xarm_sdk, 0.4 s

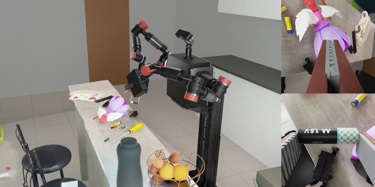R 356 -48 121, 35 42 -83, 87 -48 12, 49. L 452 78 235, 35 -66 -67, 12 -67 73, 0. Camera 946 1676 837, -32 -88 -34, -94 34 0
right.set_servo_cartesian([356.1, -48.0, 120.6, 171.6, -32.5, 65.6])
right.set_gripper_position(597)
left.set_servo_cartesian([451.9, 77.8, 234.7, 132.6, -8.9, 20.0])
left.set_gripper_position(0)

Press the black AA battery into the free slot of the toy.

right.set_servo_cartesian([363.2, -96.9, 124.1, 171.1, -39.9, 55.0])
right.set_gripper_position(513)
left.set_servo_cartesian([456.8, 29.2, 218.2, 133.1, -8.7, 19.7])
